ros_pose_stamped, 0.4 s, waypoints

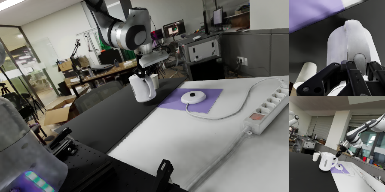R 596 88 186, 19 37 -91, -89 45 0, 19. Camera 26 -420 391, 66 66 -36, 58 -76 -30
pose: {position: {x: 0.5960, y: 0.0882, z: 0.1862}, orientation: {x: -0.513, y: 0.832, z: 0.113, w: 0.181}}
gripper: {position: 0.0187}

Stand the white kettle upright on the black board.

pose: {position: {x: 0.5915, y: 0.1279, z: 0.1768}, orientation: {x: -0.648, y: 0.728, z: 0.150, w: 0.164}}
gripper: {position: 0.0000}
